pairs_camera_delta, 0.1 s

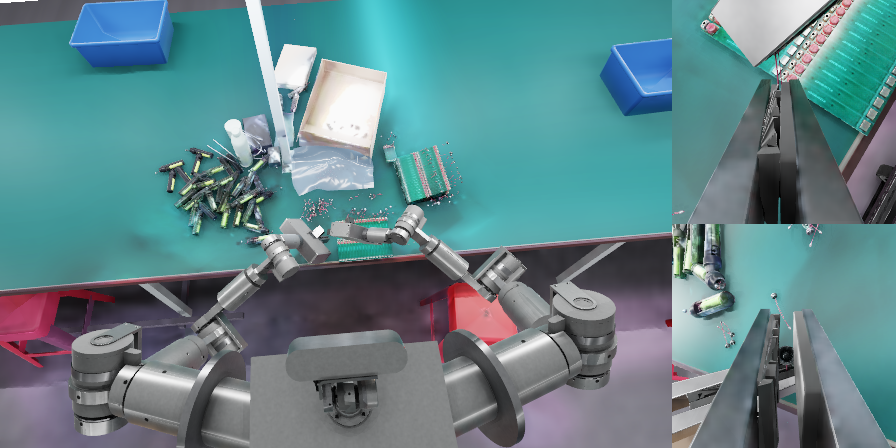R -15 29 1412, -68 -3 73, 72 19 67, 6. L -37 54 1418, 50 0 87, 63 68 -37, 0. Camera 1381, -2 -46 -89

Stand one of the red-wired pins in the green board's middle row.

R: position x=+0 y=+0 z=-1 grip=-2 | L: position x=+0 y=+0 z=+0 grip=+40
